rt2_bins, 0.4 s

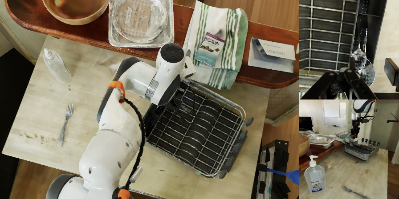R 628 -67 248, -4 1 -100, 17 99 0, 43. Camera 221 -96 1518, 28 6 -96, 22 -98 0

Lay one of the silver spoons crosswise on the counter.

0 129 122 124 127 127 127 124
